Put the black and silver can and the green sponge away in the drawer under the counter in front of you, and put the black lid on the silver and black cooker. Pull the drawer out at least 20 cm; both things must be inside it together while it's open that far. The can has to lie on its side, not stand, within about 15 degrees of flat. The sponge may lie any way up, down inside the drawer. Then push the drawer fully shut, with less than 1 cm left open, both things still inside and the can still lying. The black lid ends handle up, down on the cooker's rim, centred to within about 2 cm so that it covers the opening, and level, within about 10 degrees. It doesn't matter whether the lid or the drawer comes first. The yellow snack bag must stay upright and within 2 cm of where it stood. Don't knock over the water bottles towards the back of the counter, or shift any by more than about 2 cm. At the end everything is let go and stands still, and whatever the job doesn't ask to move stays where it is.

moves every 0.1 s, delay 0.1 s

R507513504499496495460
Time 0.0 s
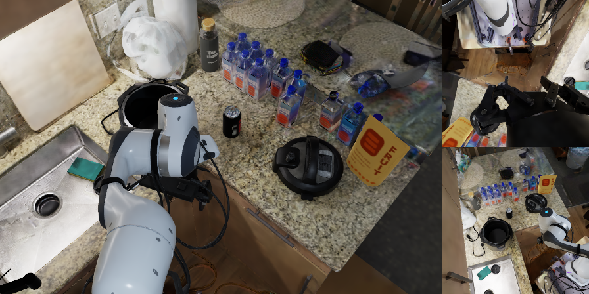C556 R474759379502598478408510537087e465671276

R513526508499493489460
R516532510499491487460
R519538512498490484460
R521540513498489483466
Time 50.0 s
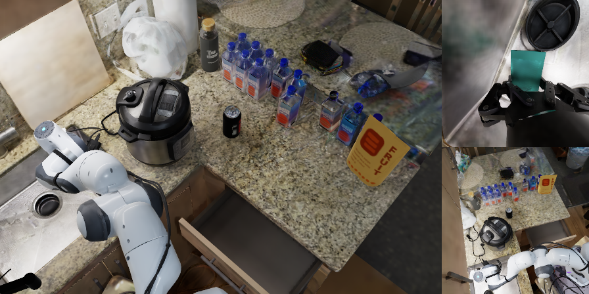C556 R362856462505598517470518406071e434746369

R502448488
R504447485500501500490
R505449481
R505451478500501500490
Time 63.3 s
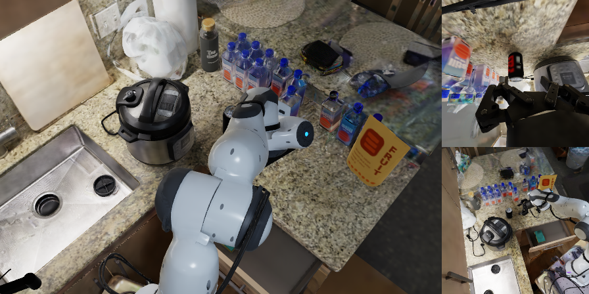C556 R512785465456567560418497443087e495679338

R507507522505496501500
R507508519504497501500
R506509516503499501500
R506511513
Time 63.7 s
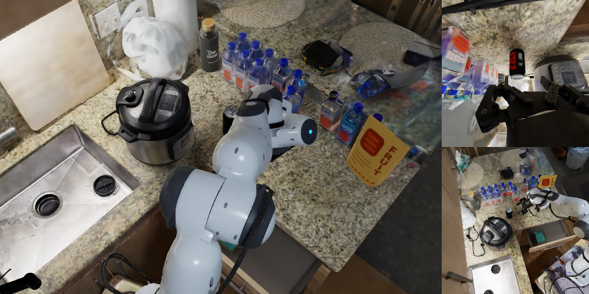C556 R513784468454565560420499440087e496681340

R505511511
R505510511
R505510511
R505510510
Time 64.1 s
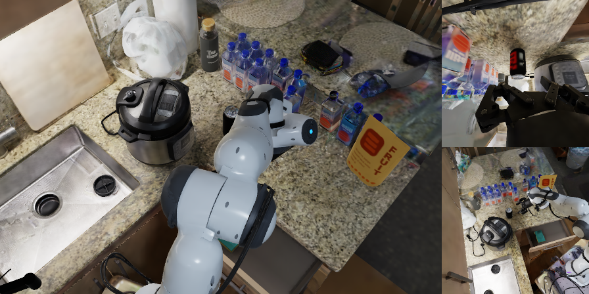C556 R513785469454564561420499440087e497682341

R504508507
R502504505
R501501502
R500498500
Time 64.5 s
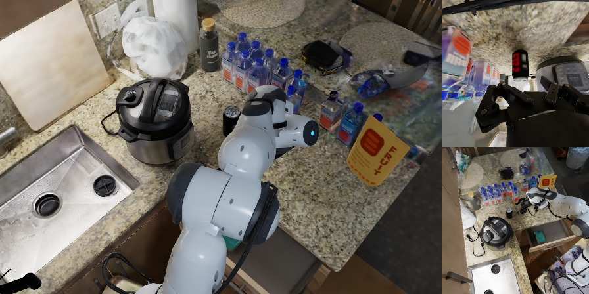C556 R514787471453563561420499440087e499684343

R500497499
R500498498
R500499497
R500499497
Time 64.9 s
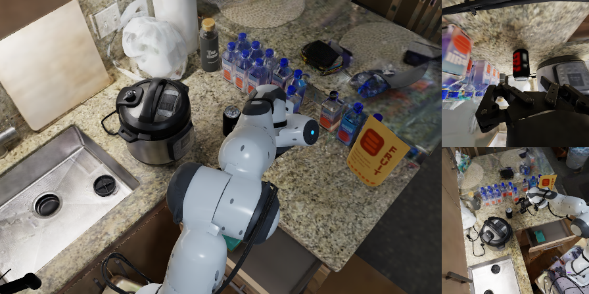C556 R514787472453563562420499440087e499684343

R500499497
R500499497
R500499497
R499499497
R499499497
R499500497
R499501497
R499501497
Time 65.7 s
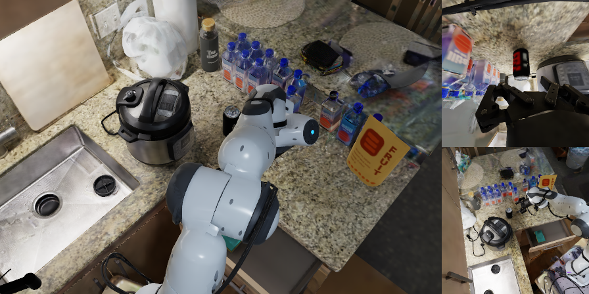C556 R514786471454563562420499440087e498683343

R499501498
hold
hold
hold
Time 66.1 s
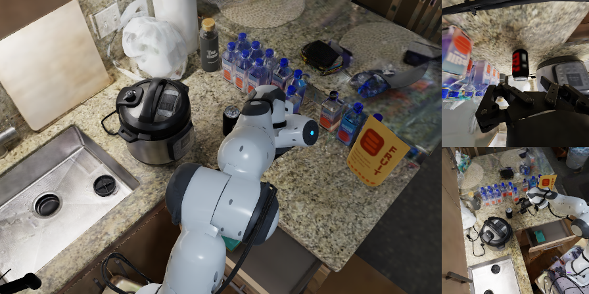C556 R514787471454564562420499440087e498683343

hold
R493510510
R486520519
R485521521
R483528526
R486528530
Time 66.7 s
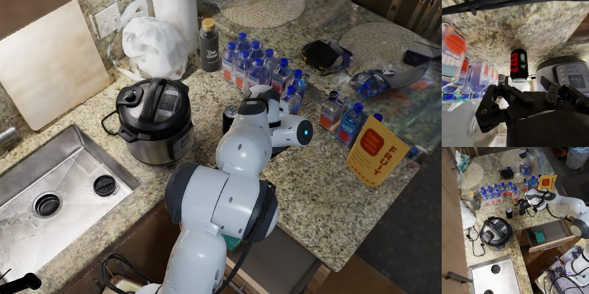C556 R509790473454564561420499441087e498685345

R489527532
R494521528
R496519527
R498516525
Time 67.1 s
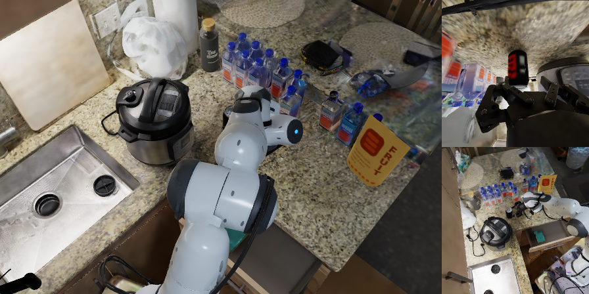C556 R505796477454565561420498441087e498688349

R498515524
R497514523
R497513522
R498513521
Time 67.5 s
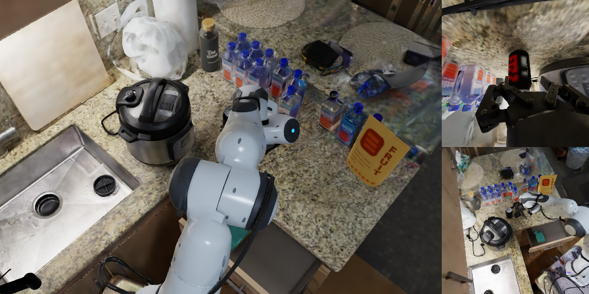C556 R504799480454565561419498441087e499691352

R497513520
R497513519
R498512518
R499510516
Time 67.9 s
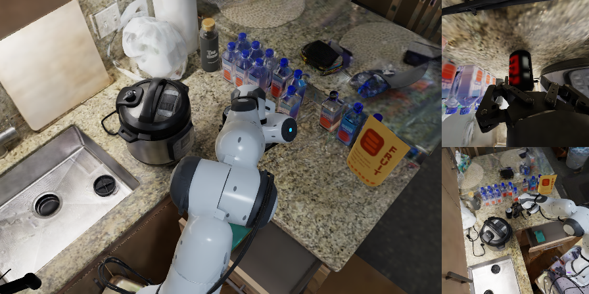C556 R503801482454565561419498441087e499692353

R500508514
R501507513
R502506513
R502506511
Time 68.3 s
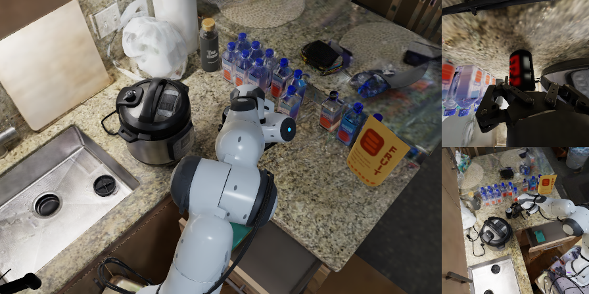C556 R502801484454564561420499441087e499694355

R502505508
R501503504
R501501501
hold
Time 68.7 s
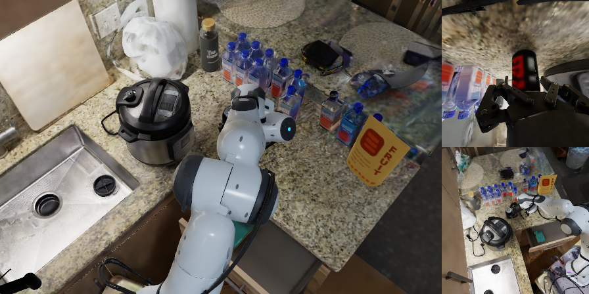C556 R502803486453564562420499440087e500696356

R501498498
R501498498
R500498497
R499498497
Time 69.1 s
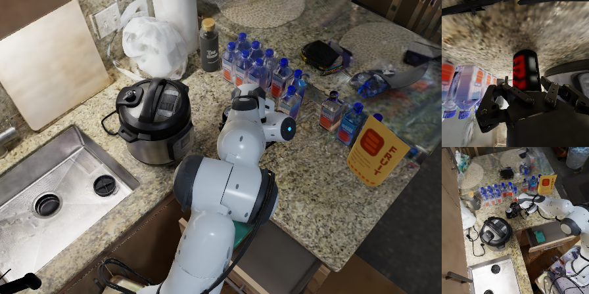C556 R503803486454564562420499440087e500696357

R499498497
R499498497
R499498497
R499498497
R499498497500500500460
R499499497500500500460
R499500497500499500460
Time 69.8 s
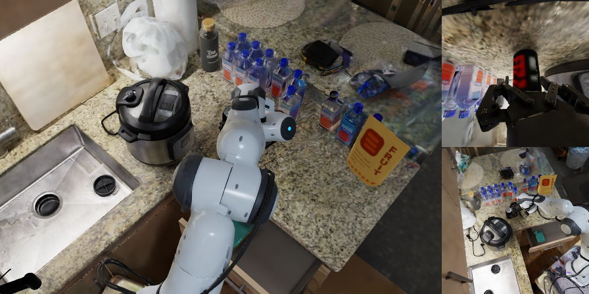C556 R503802486454563562420500441074e500696357

R499501497499499500460
R499501497499499500460
R499501497499499500460
R499501497499499500460
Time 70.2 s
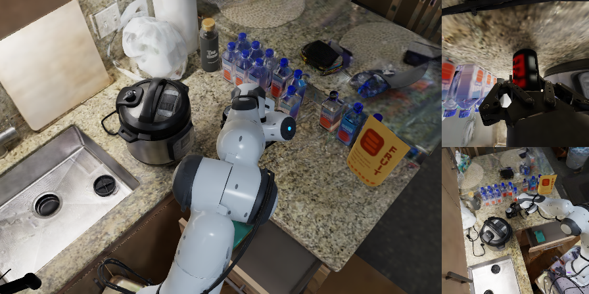C556 R503802486454563562420500441068e500696356

R499501497
R499501498
R499501498
hold
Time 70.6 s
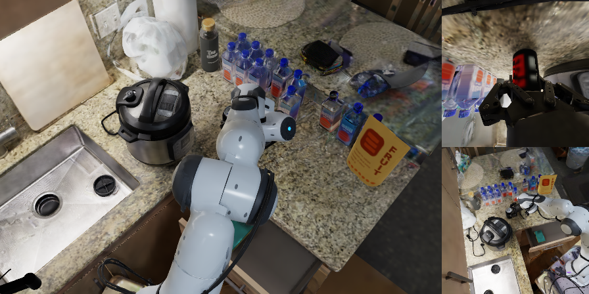C556 R503802486454564562420500440068e500695356

hold
hold
hold
hold
hold
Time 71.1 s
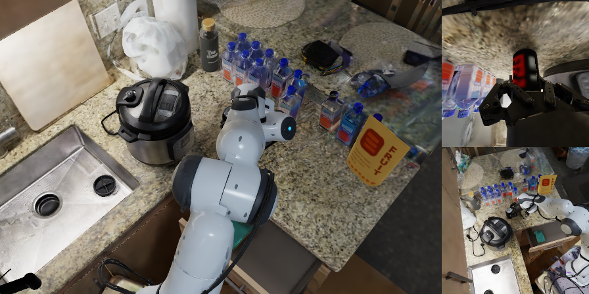C556 R503802486453564561420500440068e500695356

R500492498499500499490
R501483497498500498490
R501475496498501498490
R501466496498501498490
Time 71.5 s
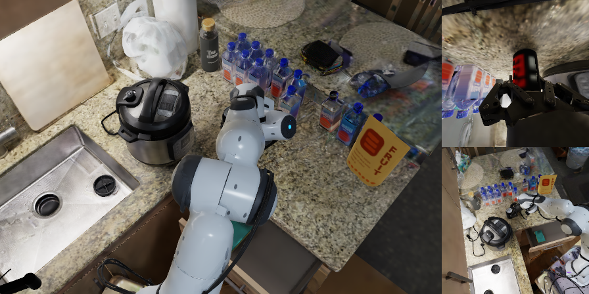C556 R503802484454566559421500439068e499694355

R503463485494500492490
R505463473489499487490
R506469462486499484490
R505475456486499484490
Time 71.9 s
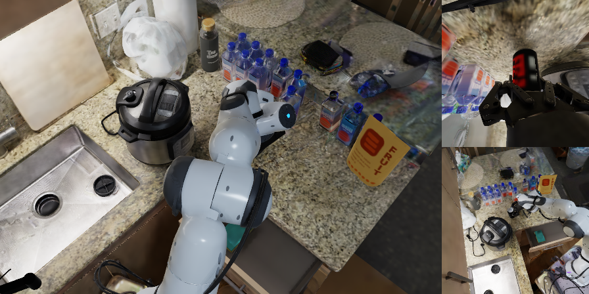C556 R505796478461577550422502437068e494688351

R503480461489500487490
R504486460490500487490
R506489459490500487490
R506490461491499488490
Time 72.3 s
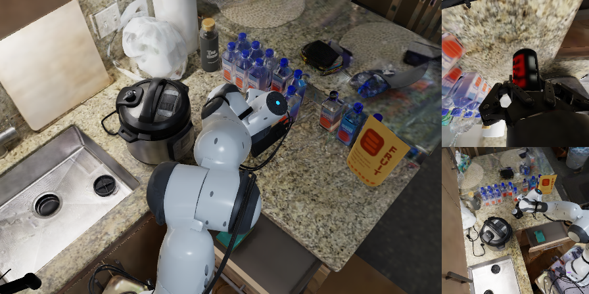C556 R507795464473589537424504435068e489681344

R506489460491499487490
R505488460491499487490
R504487461491499487490
R503487460491499487490
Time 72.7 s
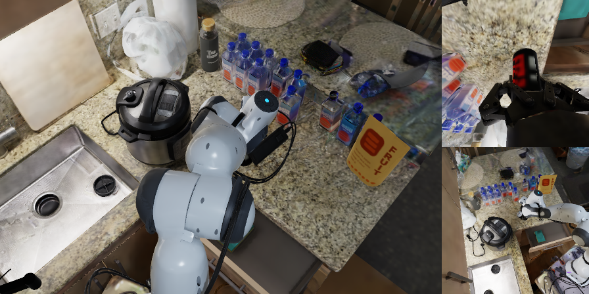C556 R510797450485596524426506433068e485677338

R504487460491499487490
R504488461492499487490
R504489461492498487490
R504489461492498487490
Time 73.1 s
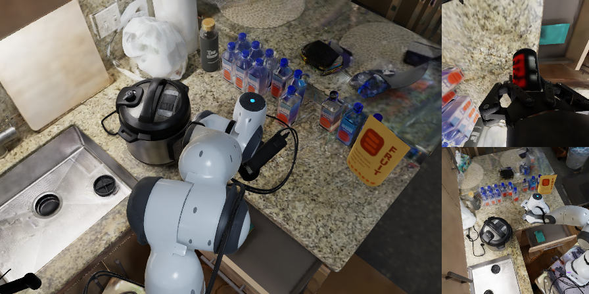C556 R513798435499599511429507430068e483674331

R504489463492498487490
R504490463492498487490
R505491463492498487490
R504492465492498487490
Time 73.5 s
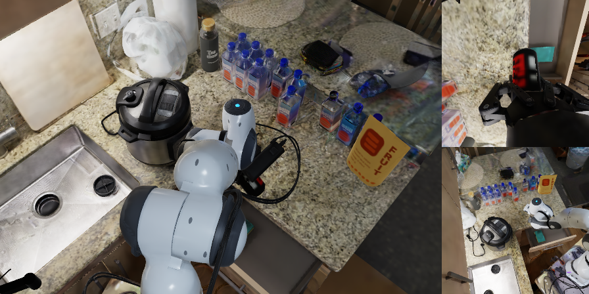C556 R516799420513599498431508428068e482671325

R505495466492497487490
R505497466492497487490
R506499467492497487490
R506503468492497487490
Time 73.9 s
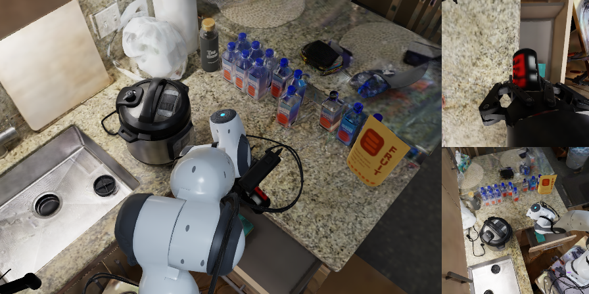C556 R519802406526595486434507425068e481670322

R506506469492497487490
R506508470492497488490
R503504482495498491490
R504507484496498491490
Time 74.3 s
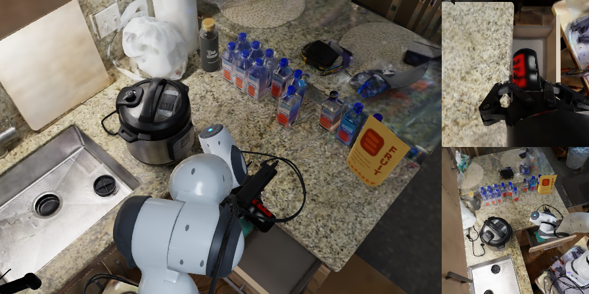C556 R523807392538589476437507423068e480670321

R506510484495497491490
R508516480494497490490
R505514487495498492490
R506520489496498493490
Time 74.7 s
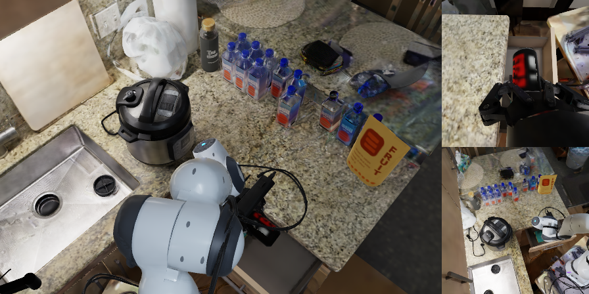C556 R525812382547583471439507421068e481670323

R509523490496498493490
R512528488496498493490
R510525493497499495490
R511531499499499497490
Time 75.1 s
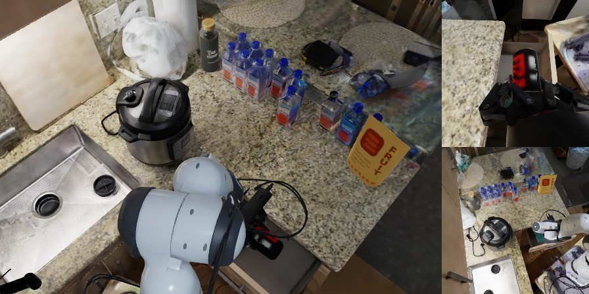C556 R529819374553577466440506420068e482672328

R512536505
R513541507
R512538509502499501490
R509536512
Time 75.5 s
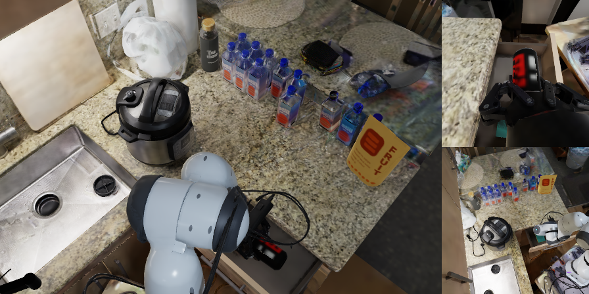C556 R532828369555575464441506420068e484676336

R506532518503499501490
R504529522504499501490
R503526523504499501490
R503523522503500501490
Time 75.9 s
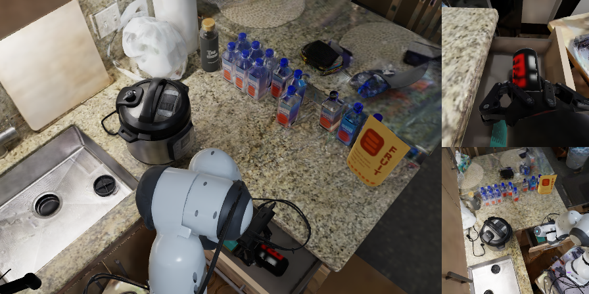C556 R533836368556575464441506419068e486680342

R502520522503500502490
R502518522504500502490
R502517521504499502490
R502517520504499502490
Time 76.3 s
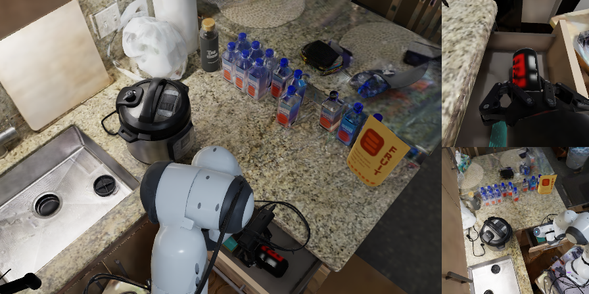C556 R534839369556575464441505420068e486683346

R502516519504499502490
R501514520504500502490
R500511520503500502490
R500508520503500502490
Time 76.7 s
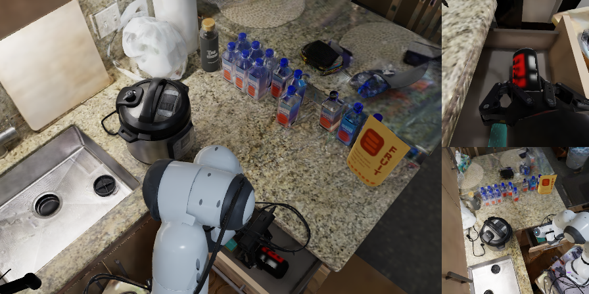C556 R534842369556575464441506420068e487684348

R500507520504500502490
R499506519504500502490
R499506519504500502490
R499506516503499502490
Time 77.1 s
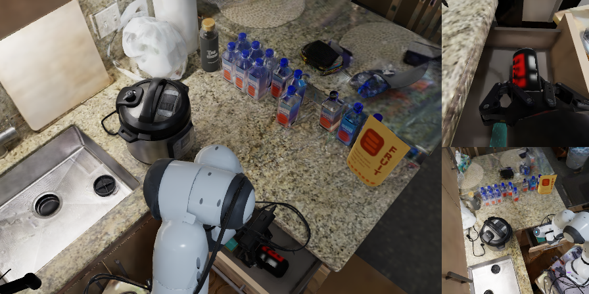C556 R535842371555576465441507420068e487685349

R499505511
R498504505
R498502502
hold
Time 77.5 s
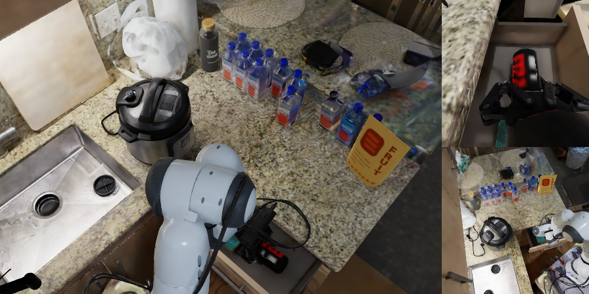C556 R535844374555577467441507420068e488686350

hold
hold
hold
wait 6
R499499499499500500520
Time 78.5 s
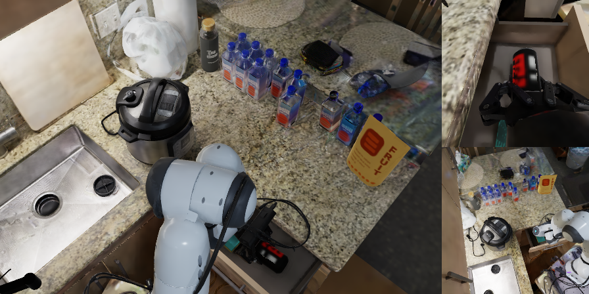C556 R535844374555577467441507419068e488686350

R499499499499500500520
R499499499499500500519
R500499498499501500513
R502499497
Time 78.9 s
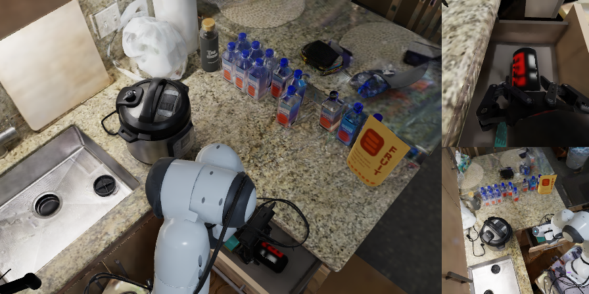C556 R534844374555577468442507419087e488686350

R502499497
R502499497
R501499498
hold
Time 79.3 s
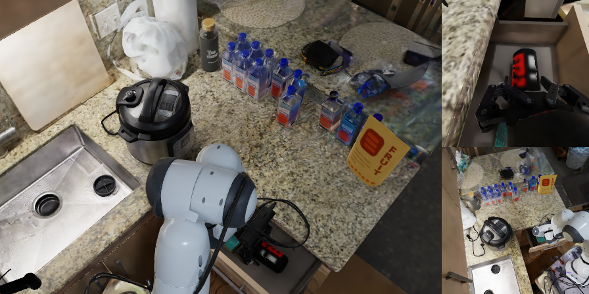C556 R534844374555577467441507419087e488686350

hold
hold
hold
R498488502
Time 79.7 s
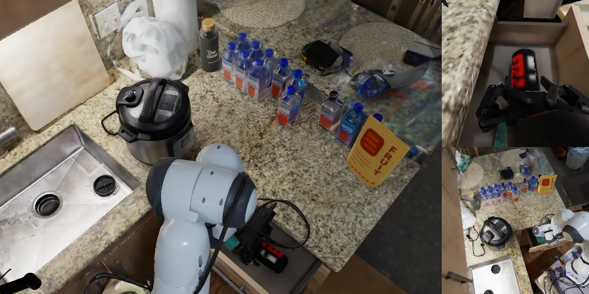C556 R534844373554577466441506420087e488685350

R496477504
R493467506
R490460507
R487458504502500499500
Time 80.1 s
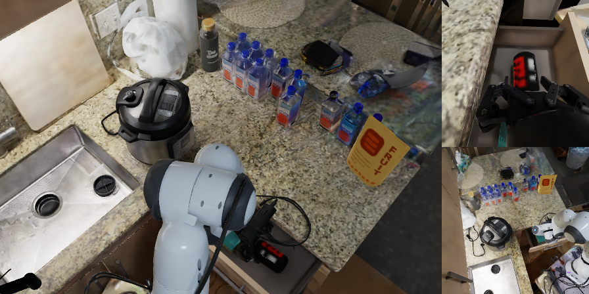C556 R534838375554577465440506420087e487683346

R485458500503501499500
R485459499504503499500
R484460497504503499500
R483461493507509497500
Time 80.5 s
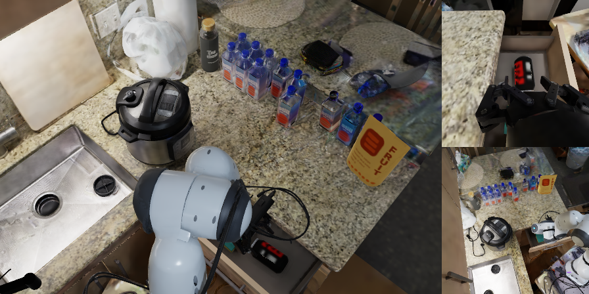C556 R531827377554577465438509422087e484677337

R482462489510514496500
R480466485512518494500
R478470483514521493500
R474477481515522492500
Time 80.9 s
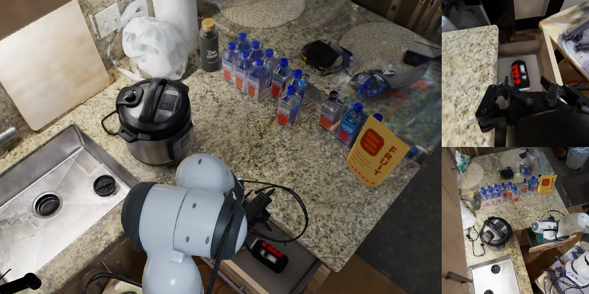C556 R527817375551578464427517434087e481672327

R472482480515523492500
R470488479516523492500
R468492479516523492500
R467495478516523492500
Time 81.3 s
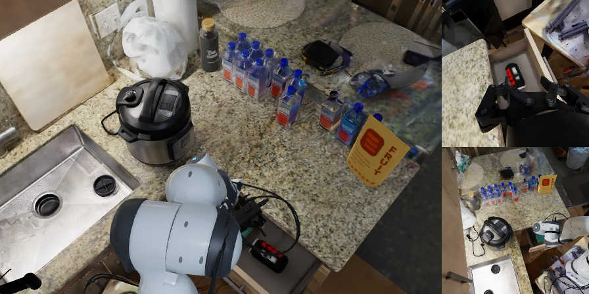C556 R519813370548580463416530455087e479669318

R467496478515523492500
R467497478516523492500
R467498478516523492500
R467498478516523492500
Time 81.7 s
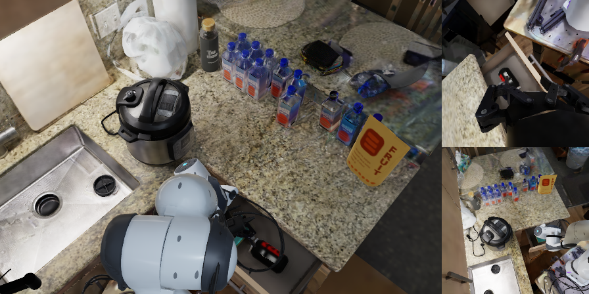C556 R510813364545582463411540479087e477668311

R466499479517523492500
R466499480517523492500
R467500481517523492500
R468501482518523492500
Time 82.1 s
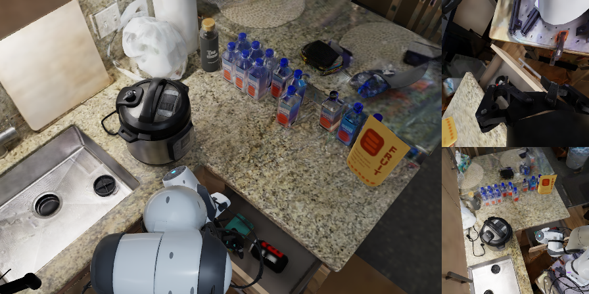C556 R501813358542583463412547505087e474667304

R470503483518523493500
R474509486518523493500
R478514489518523493500
R484523493518523493500
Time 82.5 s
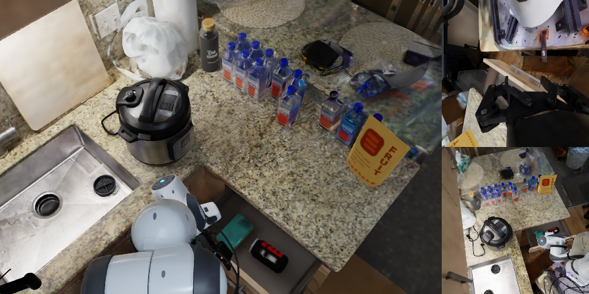C556 R493815353540585466420551532087e473667298

R489529496518523493500
R494539498515520494500
R498547500511516495500
R500551500508513496500
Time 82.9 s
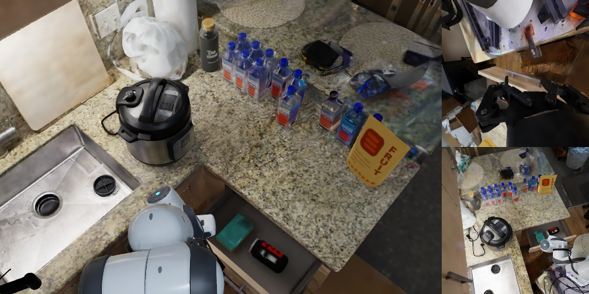C556 R491822352540587472432549554087e472667303

R497556500504509499500
R495559501502505500500
R494557504501503501500
R497544510501503501500
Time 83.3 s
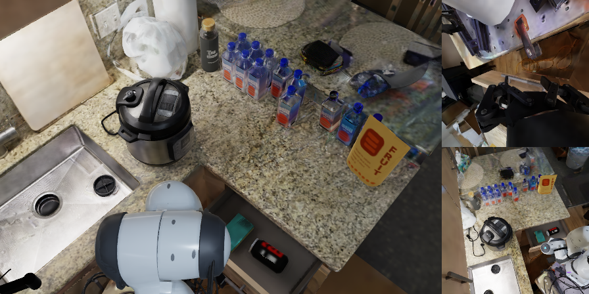C556 R492835351541587473436549559087e476670320

R502531514502503501500
R507520518503502501500
R510512520504501500500
R510509519504501500500
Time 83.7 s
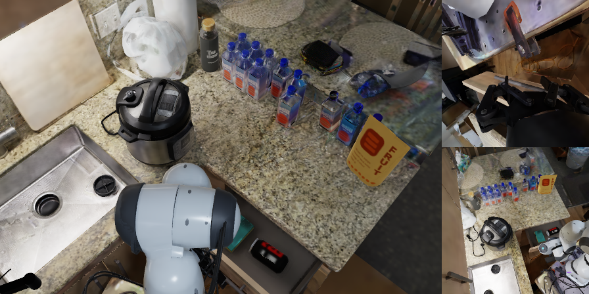C556 R494841354541587472437549560087e479674332

R510508518504501500500
R516508524506501498500
R523508532509501495500
R531508540511501493500
